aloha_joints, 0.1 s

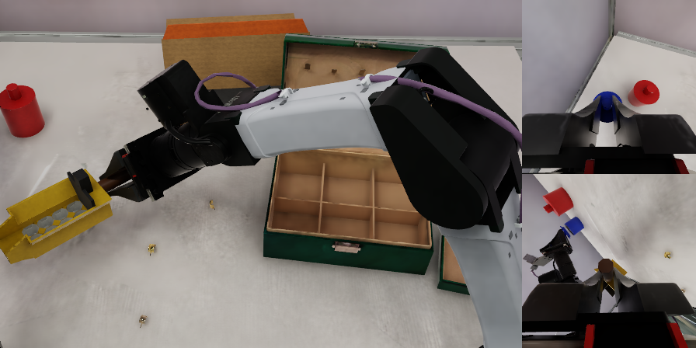R joints 55 121 87 -10 -5 102, 283 196 101, 34 65 -68, -55 -45 -70, 18. L joints 20 99 45 35 -1 0, 438 482 102, 87 36 -33, 38 -92 0, 19. Camera -246 -5 699, 67 0 -74, 1 -100 1
[0.343, 1.736, 0.783, 0.615, -0.012, 0.001, 0.23, 0.963, 2.115, 1.525, -0.170, -0.090, 1.776, 0.22]

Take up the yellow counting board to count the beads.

[0.341, 1.713, 0.780, 0.688, -0.012, 0.002, 0.09, 0.939, 1.952, 1.350, -0.117, -0.239, 1.700, 0.06]
